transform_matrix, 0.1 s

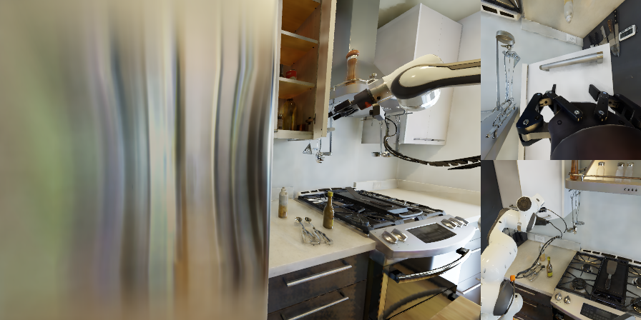R 511 23 602, 85 33 -42, -36 93 2, 81. Camera -61 706 444, 94 -34 -9, -33 -94 2
matrix: -0.399 -0.356 0.845 0.511 -0.137 0.934 0.329 0.023 -0.907 0.015 -0.421 0.602; gripper: 0.081

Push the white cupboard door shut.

matrix: -0.397 -0.241 0.886 0.539 -0.096 0.970 0.221 0.051 -0.913 0.003 -0.408 0.600; gripper: 0.080
